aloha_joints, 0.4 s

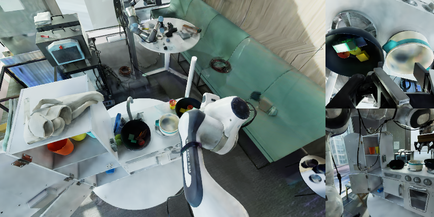R joints -12 2 -18 -99 24 120 -57, 608 -269 629, 44 11 -89, -29 96 -2, 52. Camera 298 -18 1284, 53 -19 -82, -33 -94 0
[-0.213, 0.037, -0.315, -1.720, 0.411, 2.090, -1.000, 0.59]

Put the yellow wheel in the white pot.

[-0.307, 0.312, -0.315, -1.403, 0.579, 1.970, -1.272, 0.59]
